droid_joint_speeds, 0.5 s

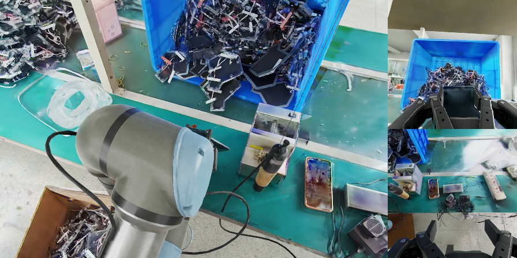R joints -72 -54 -111 -78 83 15, 373 -363 420, 49 0 -87, 1 -100 0, 88. L joints -96 -147 -124 109 100 -2, 558 160 188, 94 7 33, 4 -100 9, 56. Camera 157 10 768, 55 22 -80, 36 -93 -1

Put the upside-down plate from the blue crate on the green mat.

[0.00, 0.00, 0.00, 0.00, 0.00, 0.00, 0.00, -0.04, -0.19, 0.08, 0.21, 0.00, 0.09, 0.60]
